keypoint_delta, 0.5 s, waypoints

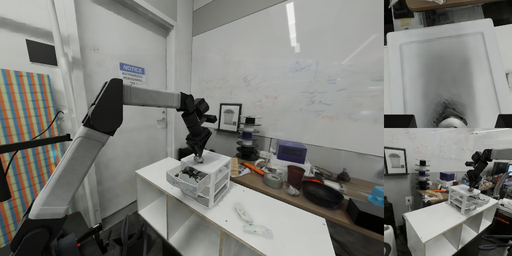R 31 229 547, 38 86 35, 67 0 -74, 22. Camera 444, 0 19 98, 100 -2 0

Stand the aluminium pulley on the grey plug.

R511502507512496495492496517
